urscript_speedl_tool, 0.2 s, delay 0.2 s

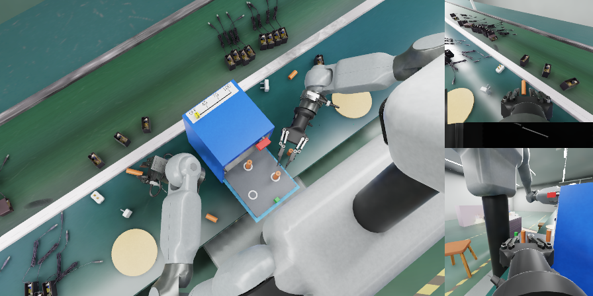R 206 1116 277, -40 17 -90, -91 0 41, 26. L -264 1195 271, -62 77 15, 23 -1 97, 35. Camera 1242, 1 96 28, 100 -1 0

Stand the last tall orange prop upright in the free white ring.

speedl(in_tool([0.001, -0.002, 0.002, 0.00, 0.00, 0.00]), a=5) # right
rq_move(180) # right
speedl(in_tool([-0.015, 0.001, 0.041, 0.00, 0.00, 0.00]), a=5) # left
rq_move(151) # left
